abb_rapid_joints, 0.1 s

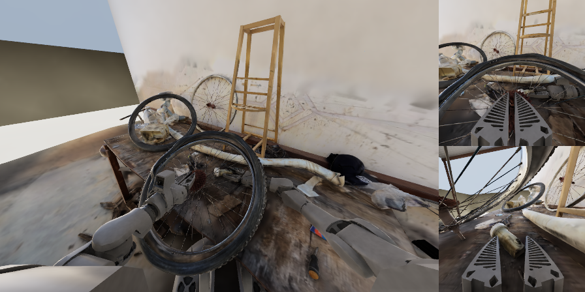R joints -49 -24 -26 -54 28 14 51, 496 -30 24, 52 84 -15, 84 -54 -7, 72. L joints 115 16 -7 -154 -15 33 -8, 320 158 165, 92 -30 -26, -32 -95 -1, 12. Base. Camera -117 26 578, 86 0 -50, 0 -100 0
T_ROB_R: MoveAbsJ [-49.1,-23.8,-25.8,-53.8,27.6,13.9,51.2], vmax, fine, tool0;
T_ROB_R: g_MoveTo 71.6;
T_ROB_L: MoveAbsJ [115.1,16.1,-7.4,-153.7,-15.0,33.0,-7.6], vmax, fine, tool0;
T_ROB_L: g_MoveTo 11.9;
Set_base [0.0,0.0,0.0];

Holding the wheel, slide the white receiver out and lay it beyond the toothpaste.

T_ROB_R: MoveAbsJ [-49.1,-23.7,-25.8,-53.5,27.6,14.3,51.3], vmax, fine, tool0;
T_ROB_R: g_MoveTo 54.3;
T_ROB_L: g_MoveTo 0.0;
